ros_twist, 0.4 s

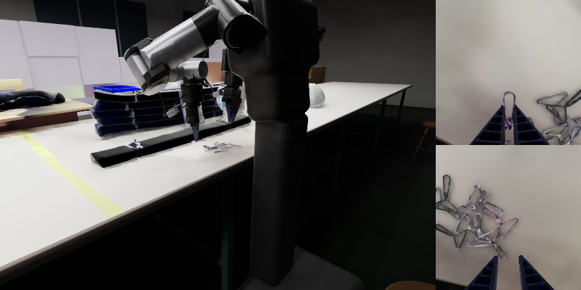R 250 -94 114, 3 17 -98, 14 -98 -17, 23. L 248 133 71, -1 1 -100, 65 -76 -1, 10. Camera -503 790 372, 65 -69 -31, -73 -69 -1

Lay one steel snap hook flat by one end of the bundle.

right_twist: {linear: {x: 0.030, y: 0.087, z: -0.034}, angular: {x: -0.13, y: 0.05, z: -0.17}}
right_gripper: {position: 0.022}
left_twist: {linear: {x: 0.053, y: 0.190, z: -0.006}, angular: {x: 0.05, y: 0.03, z: 1.83}}
left_gripper: {position: 0.000}
